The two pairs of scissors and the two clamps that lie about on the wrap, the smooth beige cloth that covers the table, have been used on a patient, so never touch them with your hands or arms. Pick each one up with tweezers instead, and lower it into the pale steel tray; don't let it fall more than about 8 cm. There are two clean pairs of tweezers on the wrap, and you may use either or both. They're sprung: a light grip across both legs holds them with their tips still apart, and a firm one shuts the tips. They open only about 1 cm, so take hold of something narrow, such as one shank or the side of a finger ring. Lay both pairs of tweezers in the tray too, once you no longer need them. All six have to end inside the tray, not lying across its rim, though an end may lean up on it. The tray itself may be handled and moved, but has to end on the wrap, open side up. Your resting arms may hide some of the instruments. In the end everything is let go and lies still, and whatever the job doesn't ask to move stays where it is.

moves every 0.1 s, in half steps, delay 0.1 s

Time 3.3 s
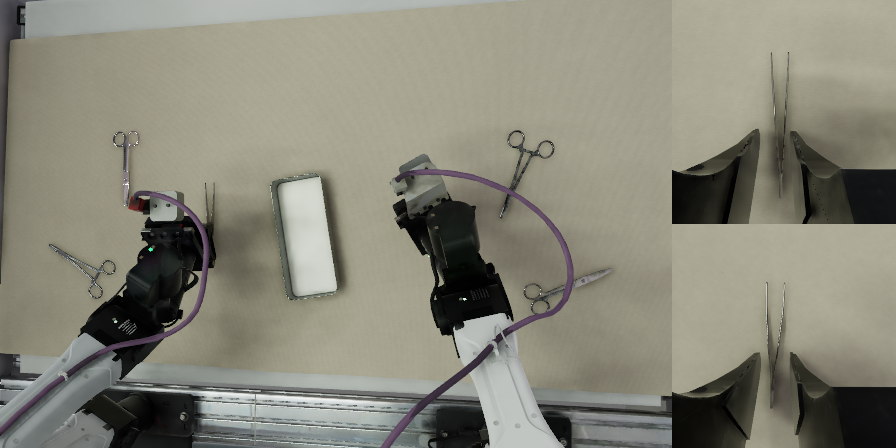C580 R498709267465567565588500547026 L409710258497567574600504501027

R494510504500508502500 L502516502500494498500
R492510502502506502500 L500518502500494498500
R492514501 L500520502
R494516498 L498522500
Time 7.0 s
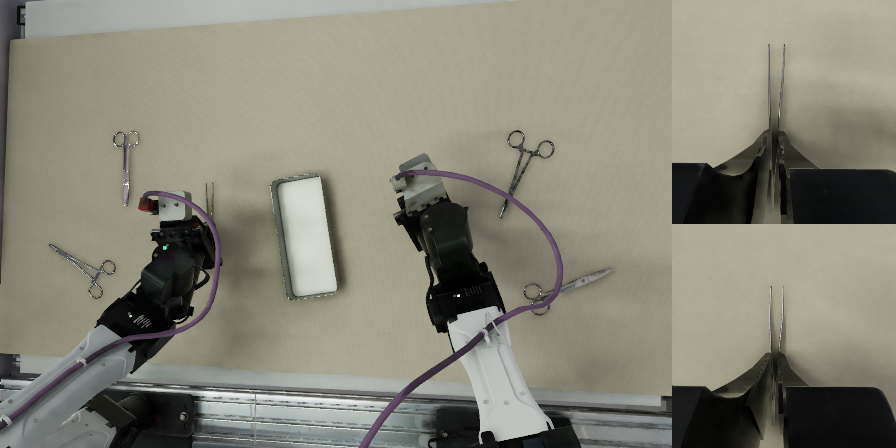C580 R497713269467566568590500544008 L410715258495567574600503504008

R498502496
R498502496
R498502496
R500502496
hold
R500482498 L500480500
R500462498 L500460500
R517450477494506500500 L481440489498494498500
R536438460494514500500 L465426482498488494500
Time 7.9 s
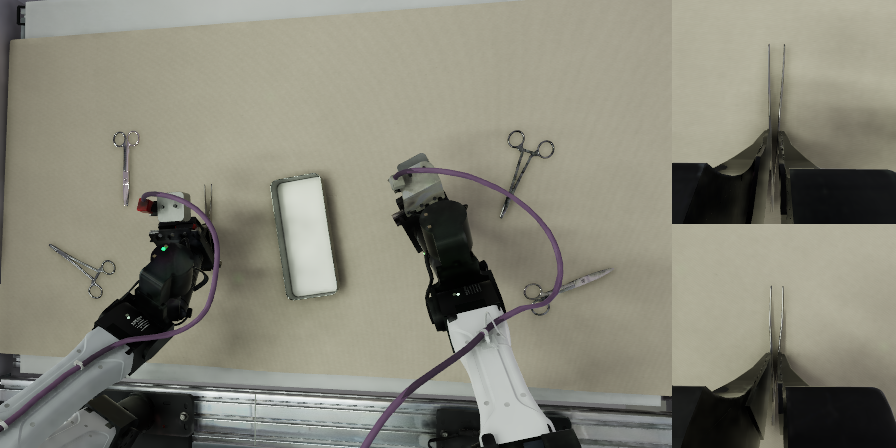C580 R497713267466568564589502545008 L409714257495568573600504504008

R558432440486536499500 L438434466487466487500
R573438425478556499500 L415454451475444482500
R589456410466572498500 L396476440464428476500
R600472400458582495500 L389490431456422475500
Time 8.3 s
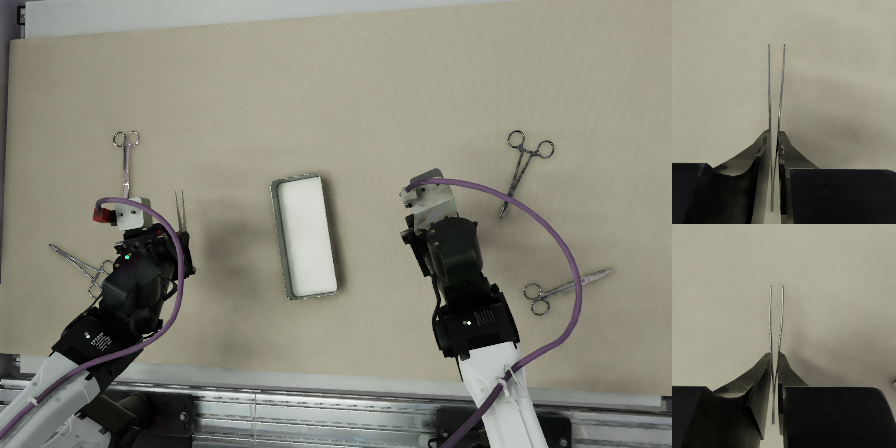C580 R502705256471575559593507536007 L401704254488570570598497519008

R606480397453586493500 L383494425454418473500
R606474403453586493500 L387490427454418471500
R603464415459586491500 L389486431456420469500
R601460423461584490500 L392484435458422467500
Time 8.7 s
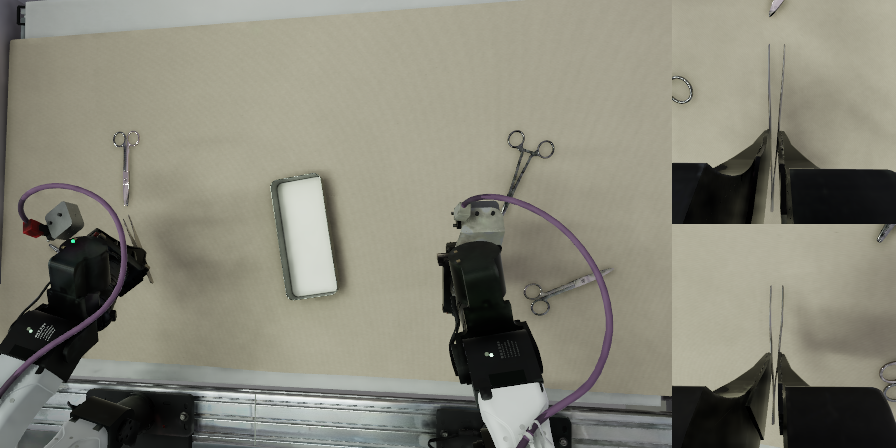C580 R515704239491591541599511499007 L381702247471583548581495559008

R592466432465576490500 L402488440460430468500
R586470440469568490500 L414496445462438468500
R571474455479554487500 L441500454468454472500
R560478470485542487500 L458498463474464476500
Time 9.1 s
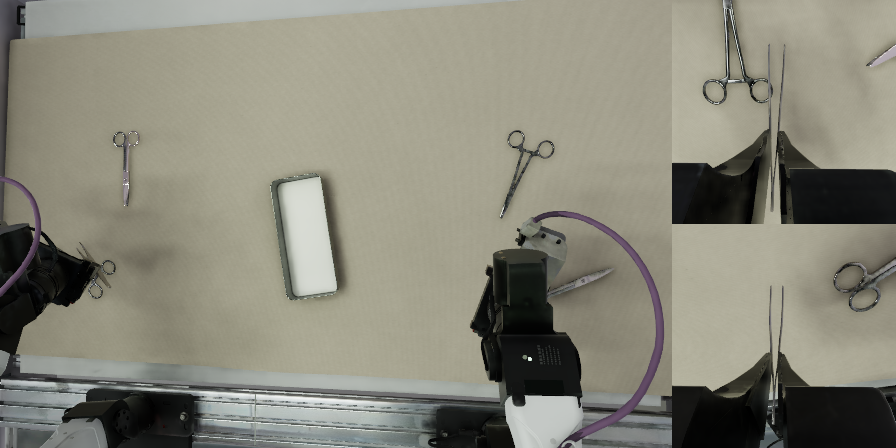C580 R527701226502598519593505463007 L362699242468592522552498585008

R544482491495528486500 L484496475483480481500
R532484506503518488500 L501494486489490487500
R527486518507510488500 L509494491493496488500
R526486524511508487500 L510494495493496490500
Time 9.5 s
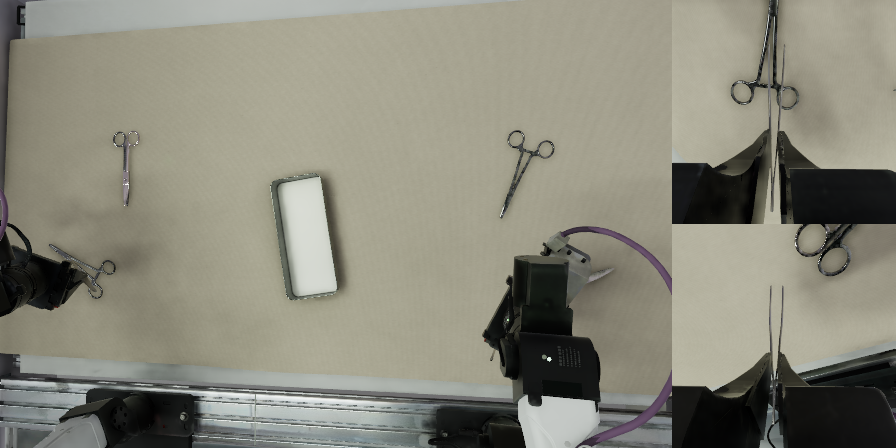C580 R530700221504599510588501453007 L357700239471595512542501591008

R526486526511508487500 L508494498496498492500
R526486528513508487500 L506494500496496492500
R524488527513508487500 L506496498498498494500
R517492521509506489500 L504498496498498494500
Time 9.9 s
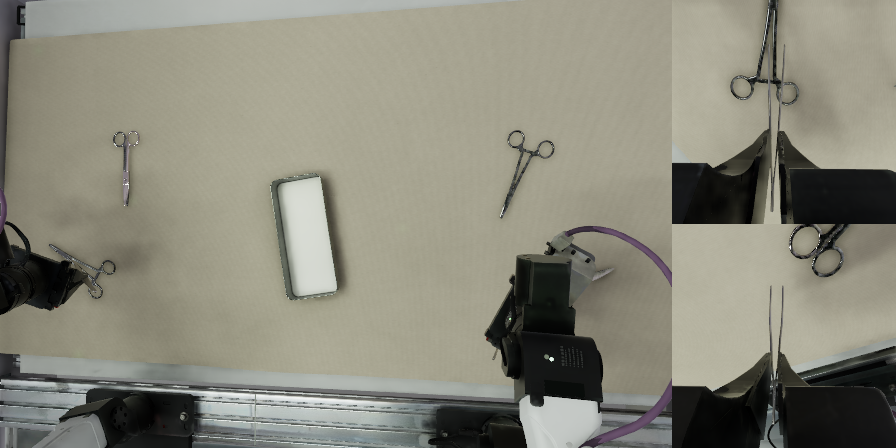C580 R531700222507599510587499451007 L358699238473596511542502591008

R511496515508502494500 L502500496
R505496512506500498500
R500498506
hold
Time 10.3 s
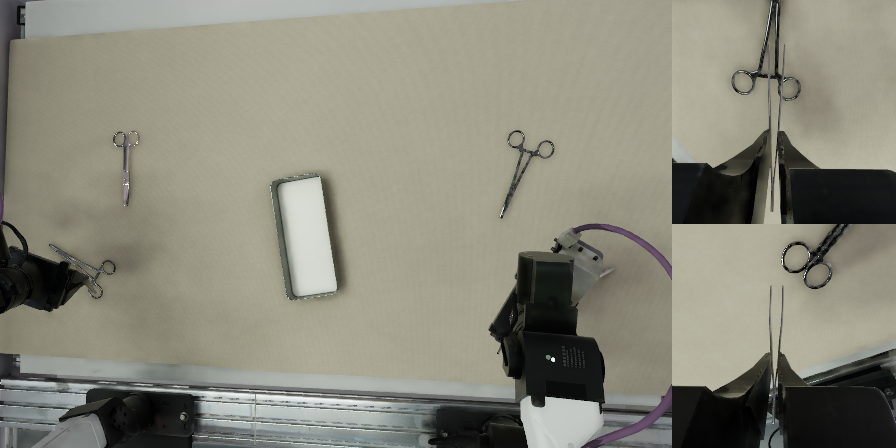C580 R533699223510599513586498450007 L358699238475596509541502591008

hold
hold
hold
hold
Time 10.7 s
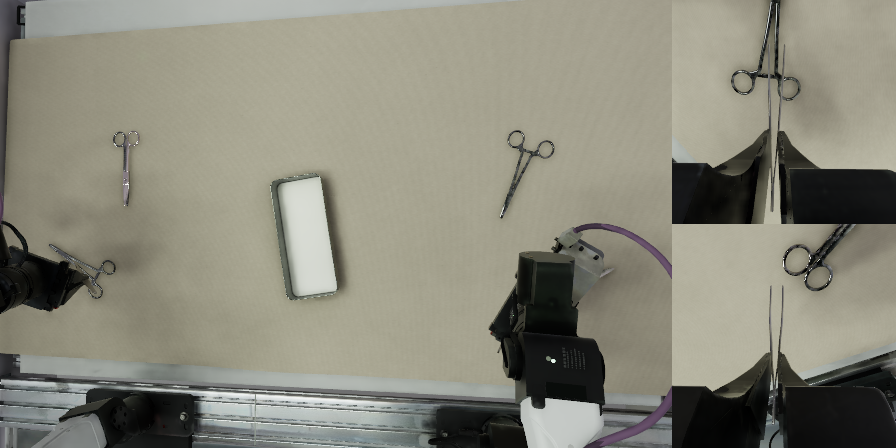C580 R533699224511598514586498450007 L358699238475596509541502591008

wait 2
L508510496
L515518491500502502500
L517520491
L519526485
L521526485
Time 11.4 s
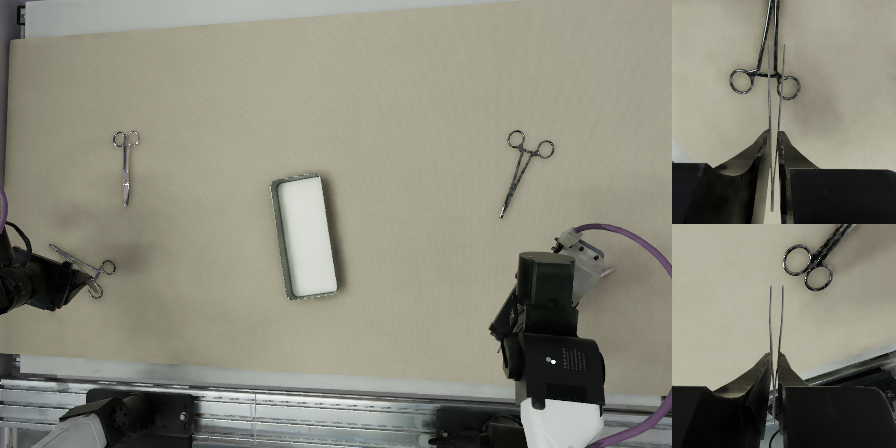C580 R533699224511598514586498450007 L359700238475596509541502591008

L519524485502502504500
L513518489
L507516492504502504500
L504516494
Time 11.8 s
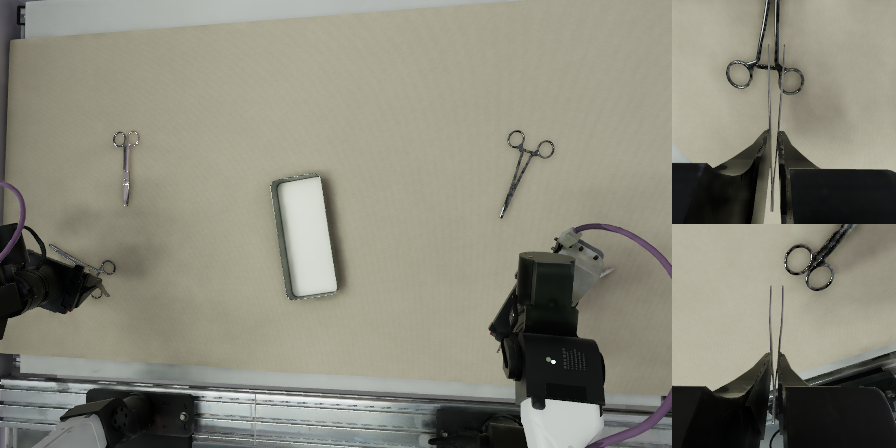C580 R533699224510598514586499450007 L361703236476597509542502591008

L505520492
L505520492
L503520492
L504516494
